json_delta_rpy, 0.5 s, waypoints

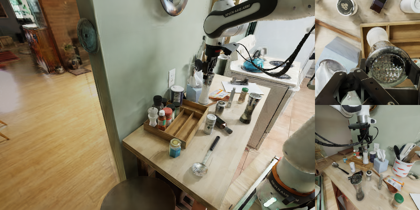R 510 -126 280, 0 -1 -100, -28 96 -1, 65. Camera 37 566 629, 66 -49 -57, -59 -81 0

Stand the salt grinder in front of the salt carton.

{"arm": {"position": {"x": 70.7, "y": 26.5, "z": -41.5}, "rotation": {"roll": 0.6, "pitch": 0.1, "yaw": 4.5}, "grip": 0.29}}
